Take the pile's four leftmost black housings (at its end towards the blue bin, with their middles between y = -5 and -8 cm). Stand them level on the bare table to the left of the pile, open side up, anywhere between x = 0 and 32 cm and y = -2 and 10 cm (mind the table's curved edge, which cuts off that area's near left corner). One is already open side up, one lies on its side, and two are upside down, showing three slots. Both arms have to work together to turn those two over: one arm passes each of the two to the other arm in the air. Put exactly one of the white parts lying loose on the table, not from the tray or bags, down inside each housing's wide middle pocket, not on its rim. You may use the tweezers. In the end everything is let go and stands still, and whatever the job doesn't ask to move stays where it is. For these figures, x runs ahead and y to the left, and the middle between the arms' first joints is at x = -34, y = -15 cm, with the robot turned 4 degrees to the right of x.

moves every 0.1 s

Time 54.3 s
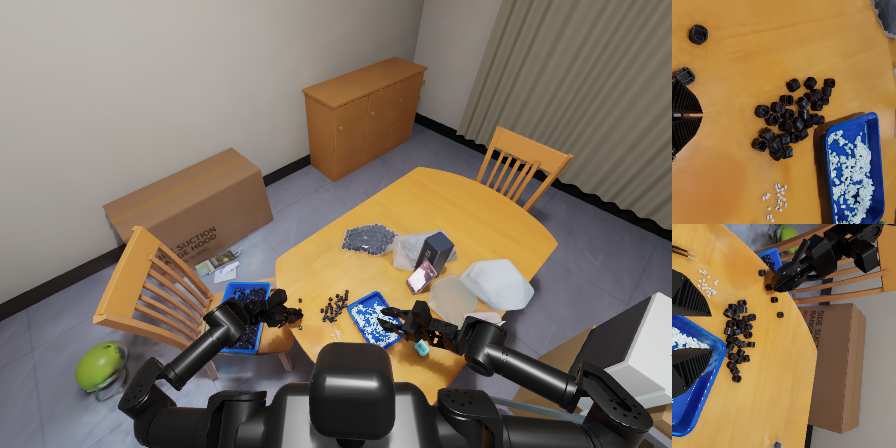C548 R537736351424547545551500586026e640677266 L464771367567571523533500405003e382711280

L500502501500500500508
L500501500500500500505
hold
hold
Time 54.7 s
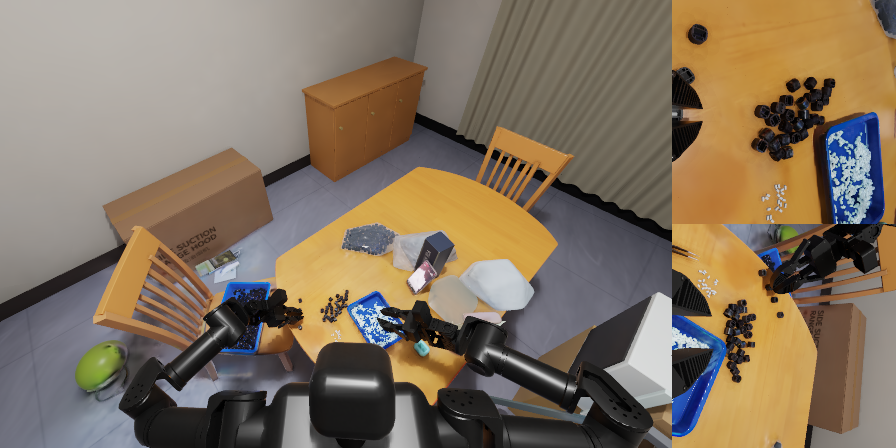C548 R537736351424547545551500586026e640677266 L465772367567570523533500405010e383712281

hold
L508493493500502501500
L518486486500505501500
L537488473501510500500
L550496463500513499500
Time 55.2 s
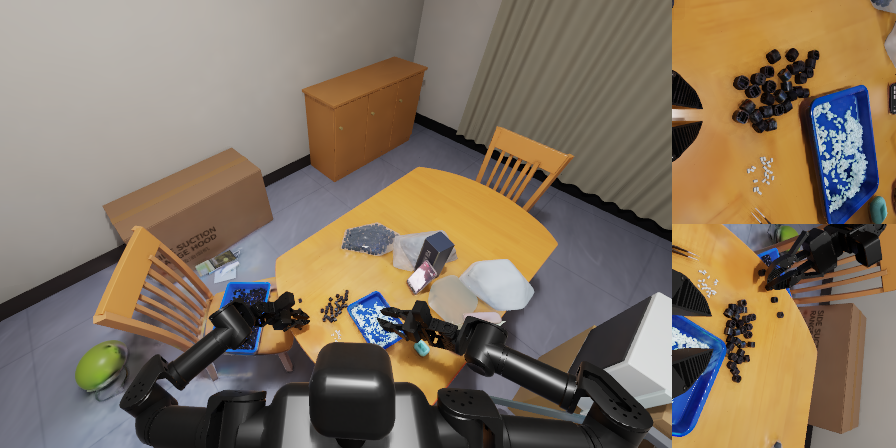C548 R537736351424547545551500586026e640677266 L472768362568571519526501403010e383712281

L550503462500513499500
L543505468500511500500
L531508477500508500500
L522510483500506499500
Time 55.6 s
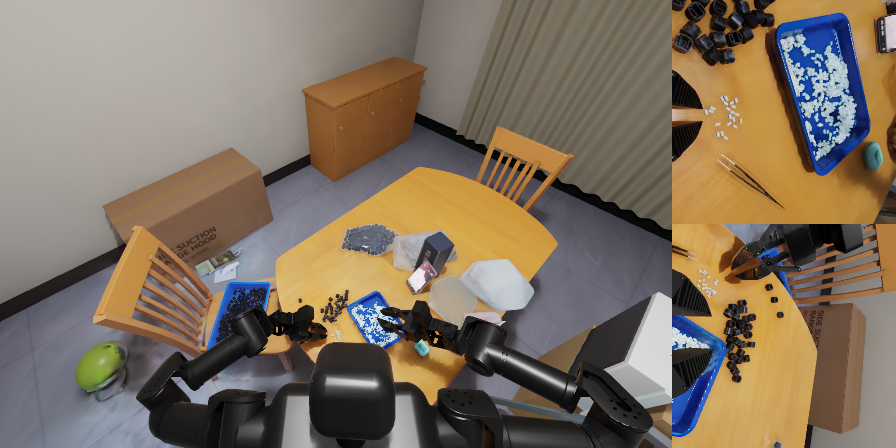C548 R537736351424547545551500586026e640677266 L490771348570571507510501401010e387719285

L510507492500503500500
L504502497
hold
hold
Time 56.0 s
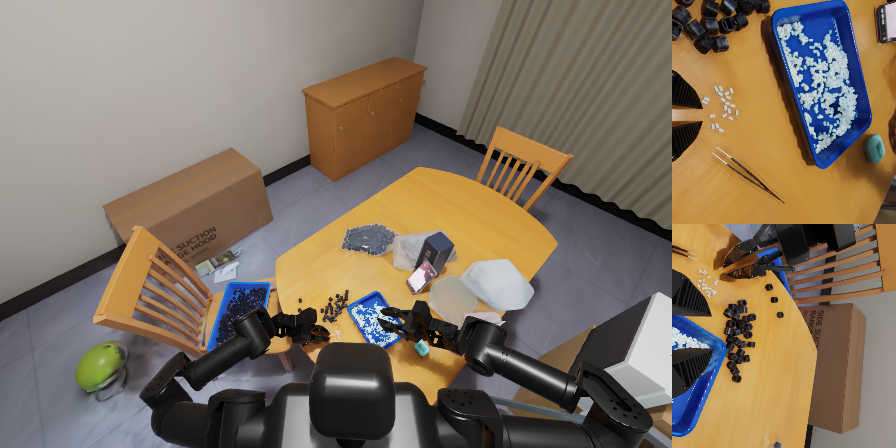C548 R537736351424547545551500586026e640677266 L492772347570571506508500400010e390721287

hold
L509502500499502510500
L518504500499503520500
L527498502500505521500
L524499502500505522500
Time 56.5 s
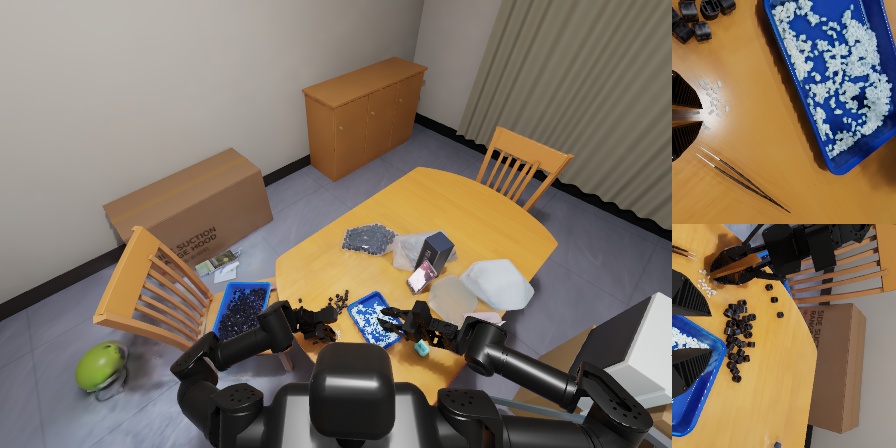C548 R537736351424547545551500586026e640677266 L498775347549587502505499400010e401724303

L514501503501503513500
L505503502501502503500
L498506502
L499505501
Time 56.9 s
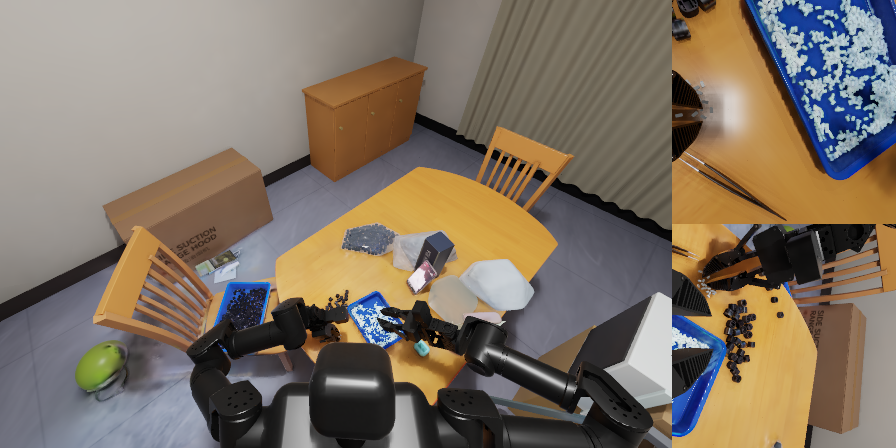C548 R537736351424547545551500586026e640677266 L501776347543590501503500400010e407723312

L499504500500500500495
L499503499500500500495
L498502500500499501495
L498502500
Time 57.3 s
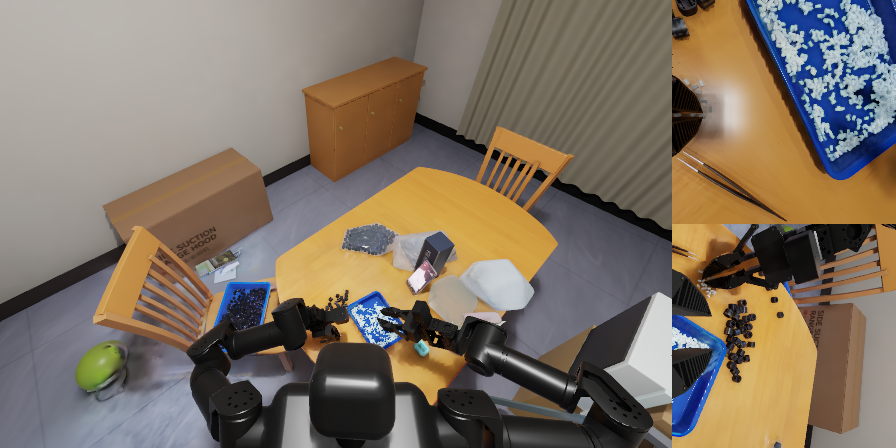C548 R537736351424547545551500586026e640677266 L501776347543590501502500400002e407723312

L498502500
L499502500
L499502500500500500509
L498502500
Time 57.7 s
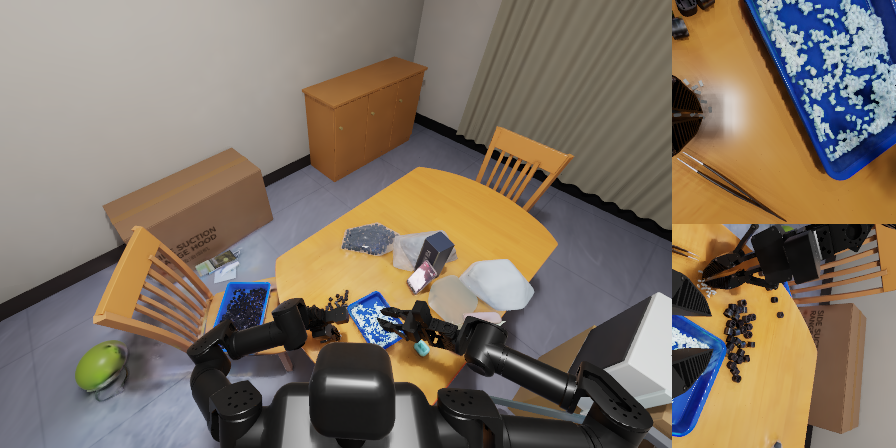C548 R537736351424547545551500586026e640677266 L501776347543590501502500400003e407724311

L498502500
L498501500
L498501500
L498492501500496499500
L497483502501492498500
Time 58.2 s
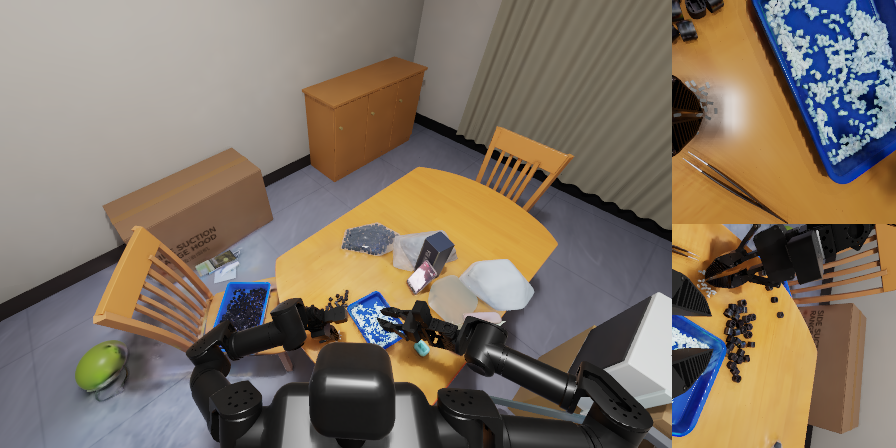C548 R537736351424547545551500586026e640677266 L499775348543590503507500400003e407725310

L489479511504484494500
L478481518505477491500
L468490521504473490500
L463494527505471490500e486517457
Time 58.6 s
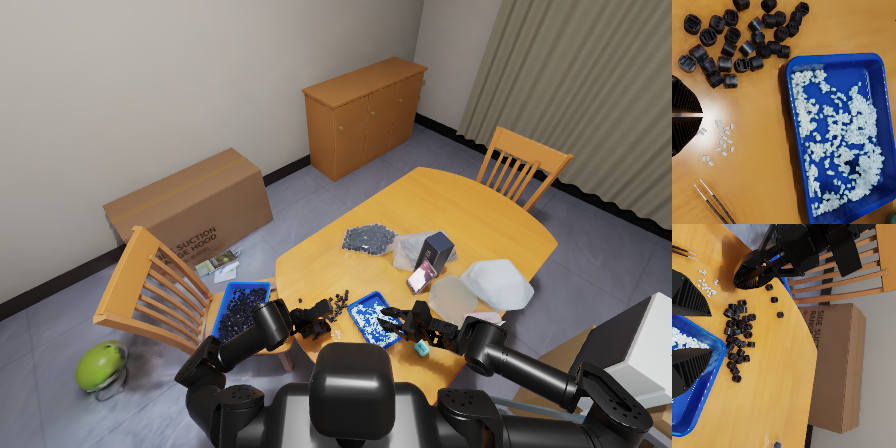C548 R537736351424547545551500586026e640677266 L490769355548584525539505408003e404731298

L462497528505470490500
L462500524504471490500
L467500521504474490500
L468501520504475490500
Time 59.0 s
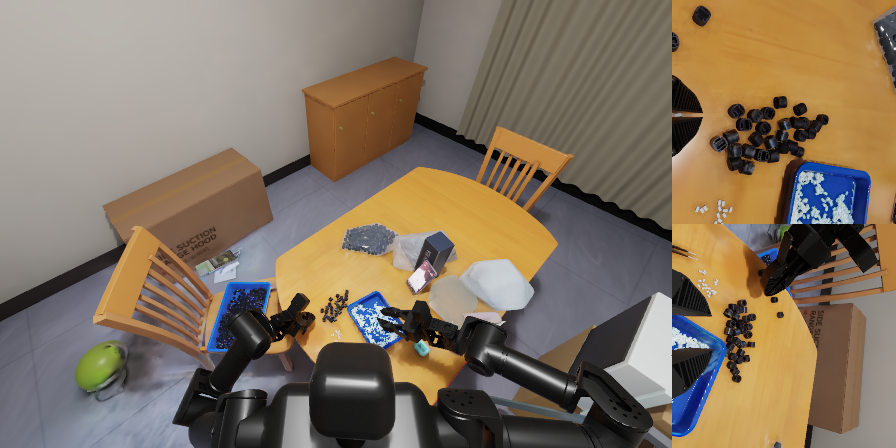C548 R537736351424547545551500586026e640677266 L475769366544575550573503431003e406742280

L476501515504480492500e508513469
L482502511503485494500e502505479
L489501506501493497500
L497500501
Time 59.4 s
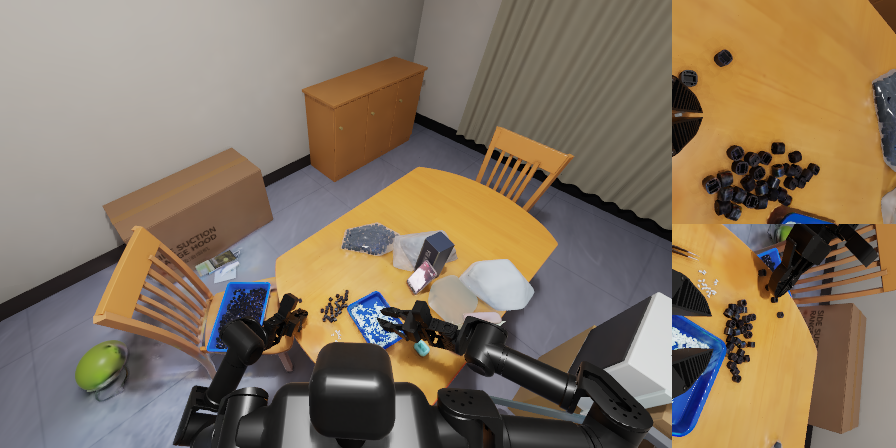C548 R537736351424547545551500586026e640677266 L468770369539571559583500445003e408745272

L500498501
hold
L500498501
L500498501
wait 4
L496502507496501503500
L491504513492502506500
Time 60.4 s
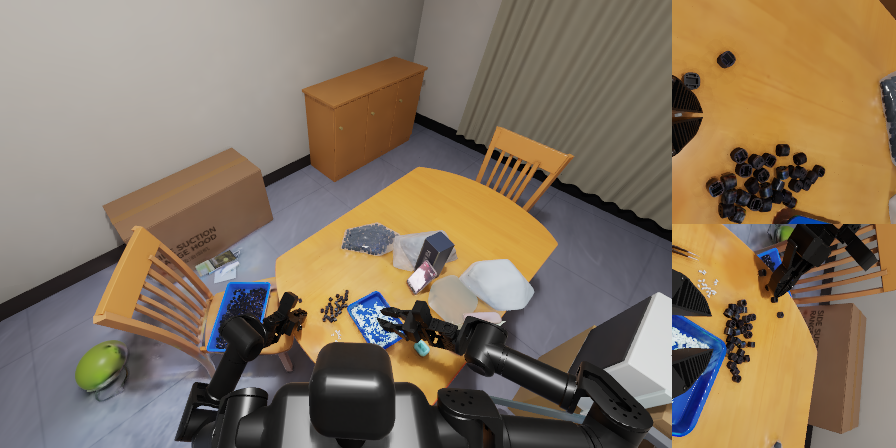C548 R537736351424547545551500586026e640677266 L467771370538574555583499444003e407744276

L490501519493502506500
L488501518494501506500
L490502513495501505500
L492502510496501503500
